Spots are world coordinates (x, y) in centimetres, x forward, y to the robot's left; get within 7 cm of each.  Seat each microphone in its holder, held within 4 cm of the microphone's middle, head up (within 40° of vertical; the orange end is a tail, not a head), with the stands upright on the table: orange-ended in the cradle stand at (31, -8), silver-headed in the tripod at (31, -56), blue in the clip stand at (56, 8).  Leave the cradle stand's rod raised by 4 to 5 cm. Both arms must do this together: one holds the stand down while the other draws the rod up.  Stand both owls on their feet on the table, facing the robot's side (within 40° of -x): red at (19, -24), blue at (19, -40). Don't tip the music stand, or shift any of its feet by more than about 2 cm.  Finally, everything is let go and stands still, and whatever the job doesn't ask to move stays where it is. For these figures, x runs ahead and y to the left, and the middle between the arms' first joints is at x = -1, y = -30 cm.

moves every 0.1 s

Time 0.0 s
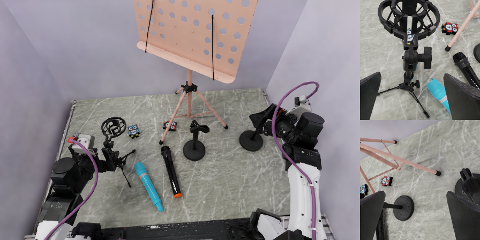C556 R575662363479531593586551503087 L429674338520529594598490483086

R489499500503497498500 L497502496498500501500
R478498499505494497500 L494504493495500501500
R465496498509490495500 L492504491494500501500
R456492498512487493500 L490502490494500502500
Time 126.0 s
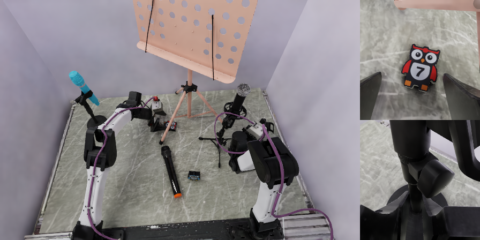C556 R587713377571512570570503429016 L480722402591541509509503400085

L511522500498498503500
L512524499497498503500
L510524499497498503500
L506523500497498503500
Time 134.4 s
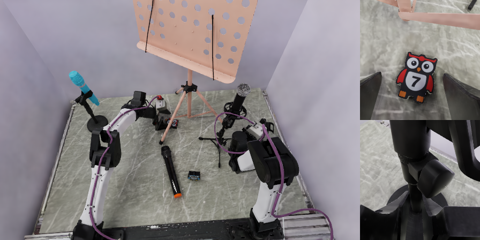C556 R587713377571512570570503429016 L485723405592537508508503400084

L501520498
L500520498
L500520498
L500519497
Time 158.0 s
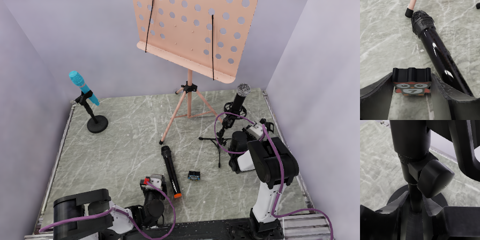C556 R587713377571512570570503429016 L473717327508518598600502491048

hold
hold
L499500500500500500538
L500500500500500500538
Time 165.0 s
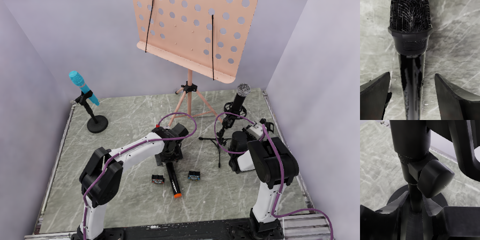C556 R587713377571512570570503429016 L484723346492596526596501528062

L499515505
L499513504
L499513503
L498514502
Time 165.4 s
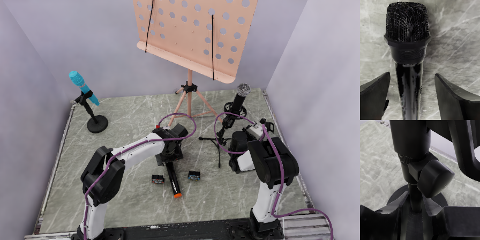C556 R587713377571512570570503429016 L485725347492596527596499529062

L497516502
L497515502
L497512501
L497509500
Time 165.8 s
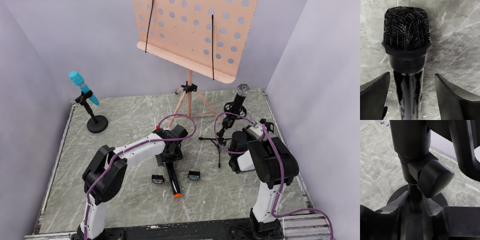C556 R587713377571512570570503429016 L484728348492596527596500529062

L497507499
L497507499
L497507499500502501460
L497505499500502501460
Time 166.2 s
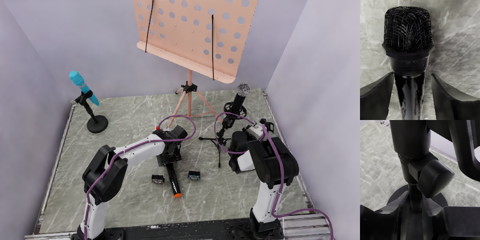C556 R587713377571512570570503429016 L484729348492596527596500528044

L499502500501501500460
L500501501501501500464
L500501501501501500464
L500501501501501500464
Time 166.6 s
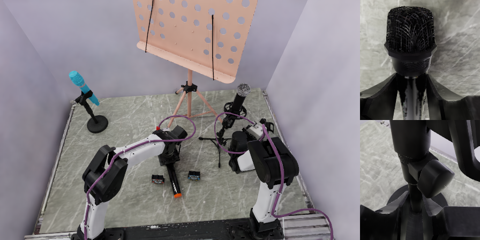C556 R587713377571512570570503429016 L484729348492596527596500527036

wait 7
L502495504503500498490
L505488508505500497490
L507477510506500496490
L508466511507500495490
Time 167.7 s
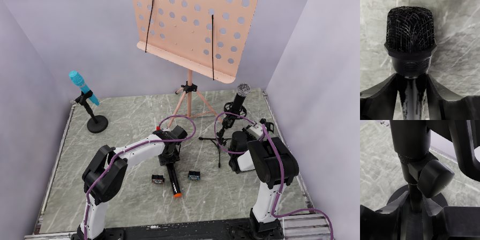C556 R587713377571512570570503429016 L484729348493596527596500527036

L507460511507499495490
L507454511507499495490
L508449510506499495490
L507449508505500495490
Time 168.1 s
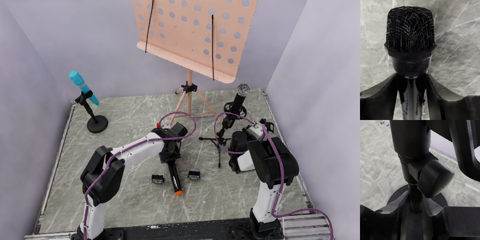C556 R587713377571512570570503429016 L486723350495595530596497526036

L506451506504500495490
L506453504503501495490
L506452503502501495490
L507451502502501494490
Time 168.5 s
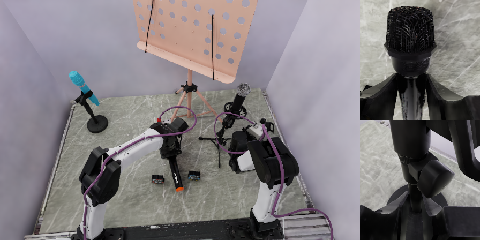C556 R587713377571512570570503429016 L487716352497595531597495525036

L507447501502502493490
L505445499501502492490
L500434498501504491490
L495423498501505490490
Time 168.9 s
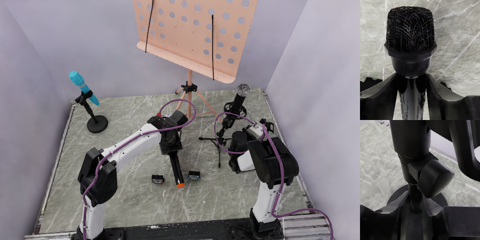C556 R587713377571512570570503429016 L488707353502595531597490523036

L480429495501506493490
L468439491500506497490
L463456487499505500490
L459473485498505504490
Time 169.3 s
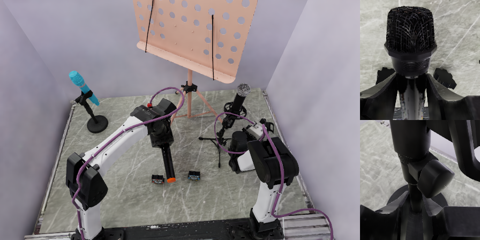C556 R587713377571512570570503429016 L480693353506595532597487520036

L457485484498504506490
L453494483497504507490
L464492486499502505490
L465493488500501504490
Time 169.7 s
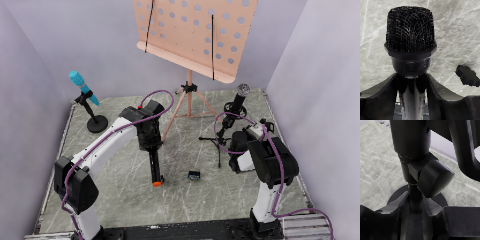C556 R587713377571512570570503429016 L468695350500596526598495518036

L465495488501501504490
L459500487501500505490
L468496493503500504490
L471500496505498501490
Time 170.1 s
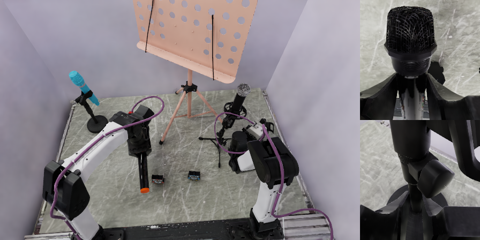C556 R587713377571512570570503429016 L457699345494597522598501518036

L472504497507496499490
L470510494507495499490
L472515497509492497490
L479519502511491496490
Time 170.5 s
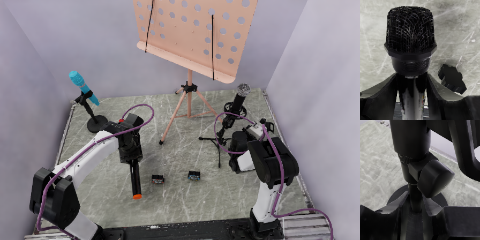C556 R587713377571512570570503429016 L447706340492597522597502524036

L487516505511492495490
L491519506510492496490
L495519507510492497490
L495521505509492497490
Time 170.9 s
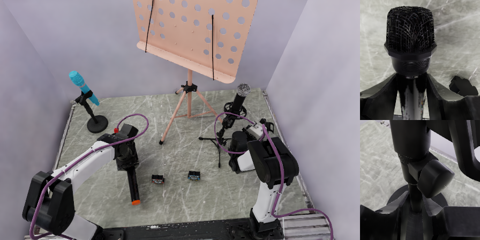C556 R587713377571512570570503429016 L442717337492597524596501528036

L497518505507493498490
L499512507506494498490
L501507509506495498490
L501505508505496498490
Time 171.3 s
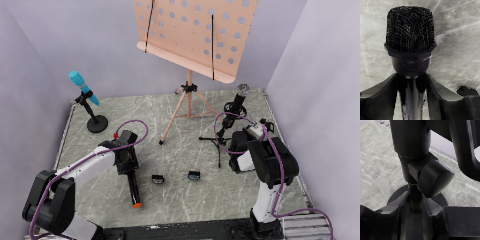C556 R587713377571512570570503429016 L441723336492596526595500531036

L500506505503496499490
L500506504502496500490
L501506504501496500490
L501507502501496500490
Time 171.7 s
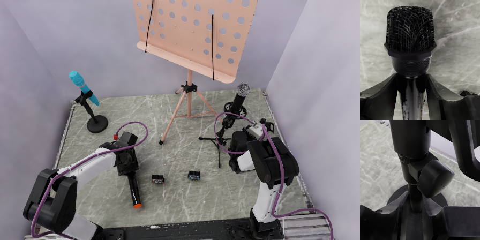C556 R587713377571512570570503429016 L441726336492596526595500532036

L500507502501497500490
L500506501501497500490
L501504502501497500490
L501501503501497500490
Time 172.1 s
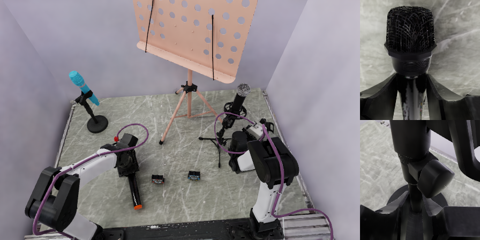C556 R587713377571512570570503429016 L441728336492596525595500532036

L501499503501497500490
L501498503502497500490
L501498503502497500490
L501498503501497500490
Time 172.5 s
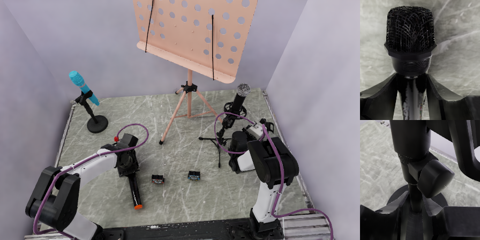C556 R587713377571512570570503429016 L441728336491596525595500533036

L501498503
L501498502
L501497502
L501497502
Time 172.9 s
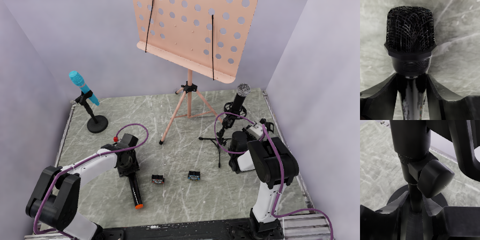C556 R587713377571512570570503429016 L441728336491596525594500535036

L501497502
L501497502
L501497501
L501498500
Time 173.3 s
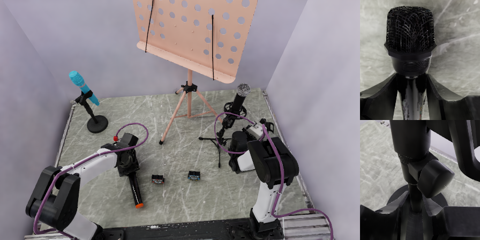C556 R587713377571512570570503429016 L441728337491596526594500535036

hold
hold
hold
hold
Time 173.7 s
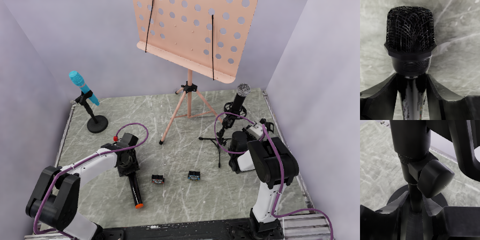C556 R587713377571512570570503429016 L441728336491596525594500535036

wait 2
L500500501501500500522
L500500501501500500522
L500500501501500500521
hold
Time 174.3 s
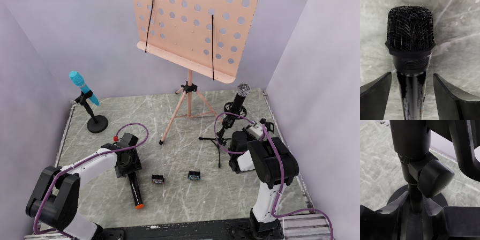C556 R587713377571512570570503429016 L441728336490596525594500535057

hold
hold
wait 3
L500500500497500498500
L500501499493500497500
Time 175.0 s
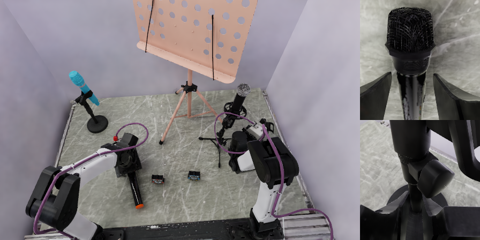C556 R587713377571512570570503429016 L441728337491596526594500535057

L501501498487501495500
L501502496480501494500
L500504492475502493500
L500504486472503492500
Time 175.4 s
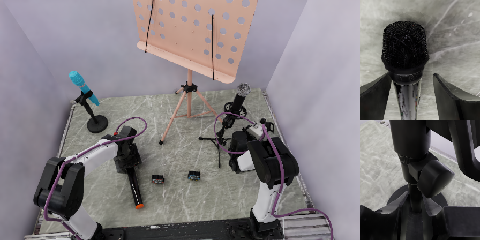C556 R587713377571512570570503429016 L441728340495599514593499536057

L500504482470503491500
L500503480469503491500
L501503479470503491500
L501502478471503491500
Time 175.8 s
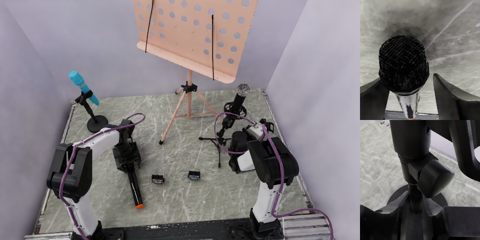C556 R587713377571512570570503429016 L441730341502600493594501535057

L501500478474503491500
L501498479477502492500
L501496481483502494500
L501495482487501495500
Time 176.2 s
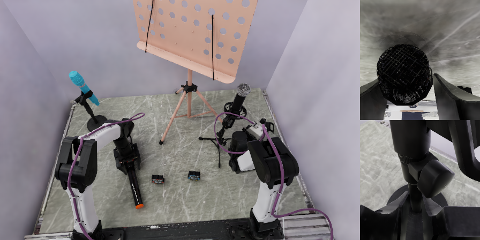C556 R587713377571512570570503429016 L441731339506598479594501534057

L501495484490501496500
L501496486491500496500
L501497488492500497500
L501497489492500497500
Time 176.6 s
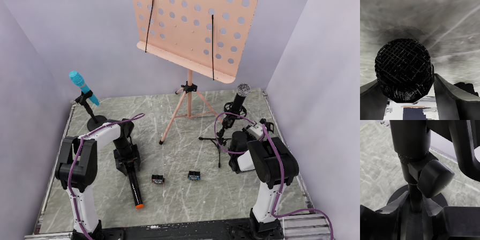C556 R587713377571512570570503429016 L441730338508597476594501533057

L500498490493500498460
L500499492495500498460
L500499495497500499460
L500500497498500500460
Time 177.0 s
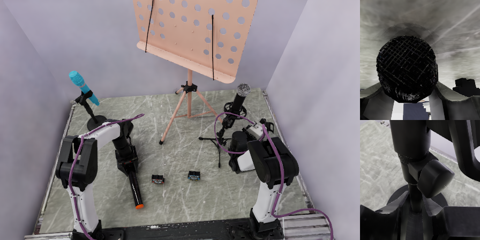C556 R587713377571512570570503429016 L441730336510595472594500533040

L500500497499500500460
L500500498500500500460
hold
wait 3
L500500499500500500514
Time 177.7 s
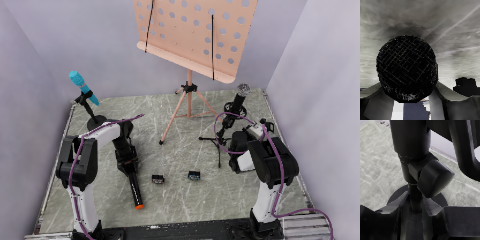C556 R587713377571512570570503429016 L441729336510595471594500533040

L500500499500500500514
L500500499500500500514
hold
hold
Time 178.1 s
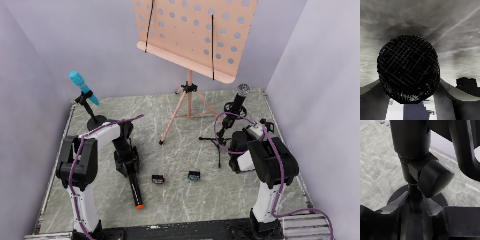C556 R587713377571512570570503429016 L441730335510595471594500533053

hold
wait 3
L500499501505500501500
L500498500509500503500
L501498501512500504500
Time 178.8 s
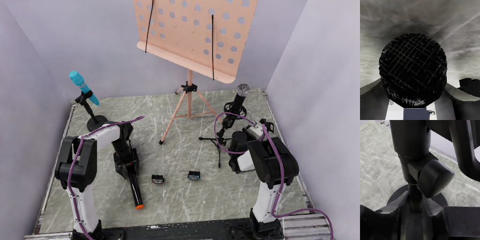C556 R587713377571512570570503429016 L441730333509595471594501533053

L501497506516500505500
L502498511514499504500
L502500511510499503500
L501501511507499502500
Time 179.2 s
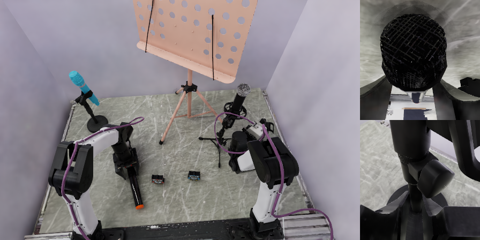C556 R587713377571512570570503429016 L441729333508598479594500533053

L501501509505499502500
L501500508505499502500
L500500507504499502500
L501500506504499502460
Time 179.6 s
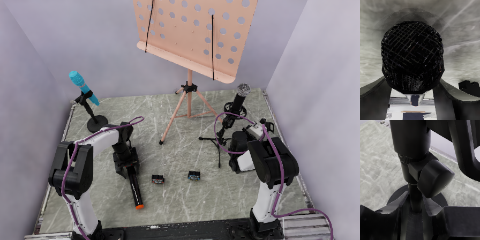C556 R587713377571512570570503429016 L441730334507598482594500534048

L501499504503500501460
L501498502502500500460
L500499502501500500464
L500500502501500500464
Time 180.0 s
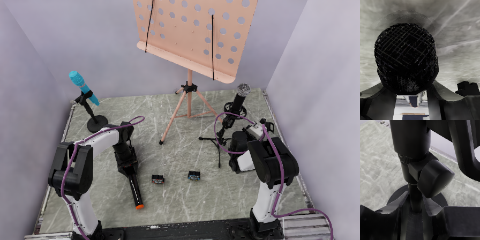C556 R587713377571512570570503429016 L441729335506598483594500534036

L500500501500500500464
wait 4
R501493499 L500493501
R502486497 L500485501
R502480496 L500477501
R502474496 L500469501501500500490
R503474494 L500463497504503499490
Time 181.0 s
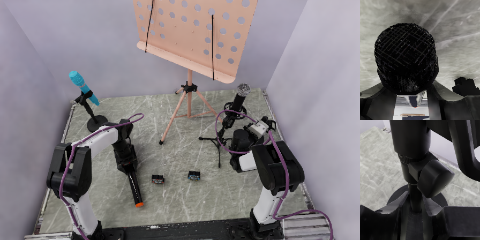C556 R587706377571511570570505429016 L441725337506599487594499533036

R504478493 L500461493506505499490
R502477489496498499490 L500461489511509499490
R499474486496496499490 L500463487514512499490
R491472480495491499490 L499470485515514499490
